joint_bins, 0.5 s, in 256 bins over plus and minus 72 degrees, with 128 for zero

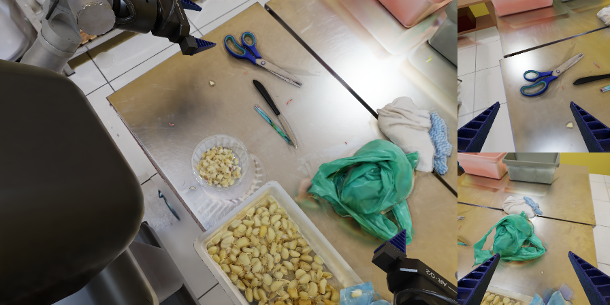R joints -19 -46 -29 -132 -60 92 -83, 439 -315 256, 79 23 -57, 28 -96 1, 103. L joints -4 30 24 -127 46 74 103, 443 329 135, 80 -19 -57, -27 -96 -5, 103. Camera 166 -143 785, 20 26 -94, 82 -58 1

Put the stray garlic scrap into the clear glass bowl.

128 128 128 128 128 128 128 255 120 119 117 119 98 147 97 72
